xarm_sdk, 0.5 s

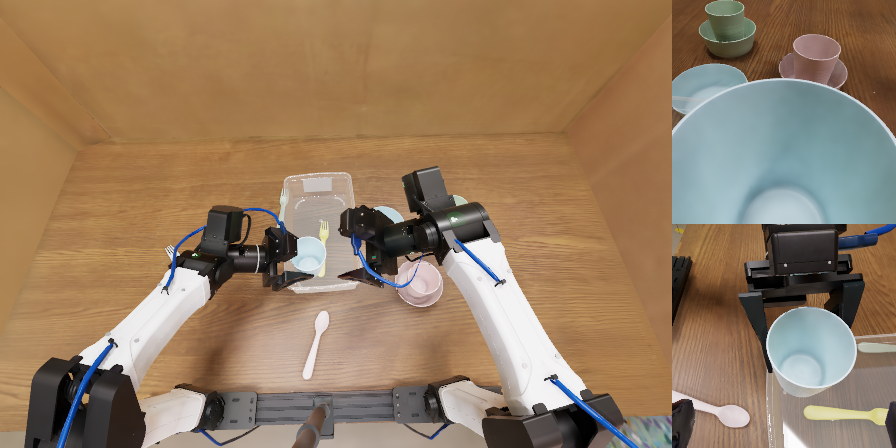R 269 -51 263, 4 81 -58, 100 -5 0, 91. L 288 30 168, 9 -91 -42, -99 -11 4, 70. Camera 67 -33 814, 43 0 -90, -3 -100 -1
right.set_servo_cartesian([269.2, -50.5, 263.5, -179.8, -54.7, 87.2])
right.set_gripper_position(826)
left.set_servo_cartesian([288.4, 30.5, 168.2, 174.5, -65.3, -78.4])
left.set_gripper_position(638)

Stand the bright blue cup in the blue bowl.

right.set_servo_cartesian([269.2, -50.5, 263.5, -179.7, -54.5, 87.1])
right.set_gripper_position(836)
left.set_servo_cartesian([272.4, 26.5, 175.4, 179.2, -67.4, -86.3])
left.set_gripper_position(264)
